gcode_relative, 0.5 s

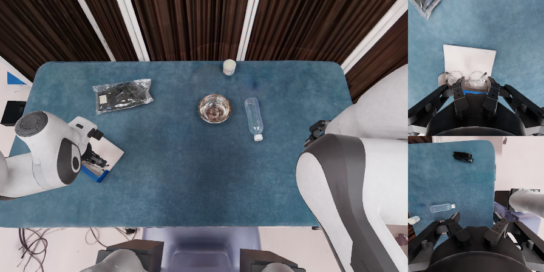R 324 -247 318, -1 -2 -100, -100 -4 1, 85. L 355 405 58, 1 4 -100, -39 -92 -4, 58. Camera 180 -3 831, 35 3 -93, 8 -100 0

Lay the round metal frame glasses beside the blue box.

T2 G91 G1 X-3.4 Y1.9 Z-18.8 A0.0 B0.0 C0.0 S57.7
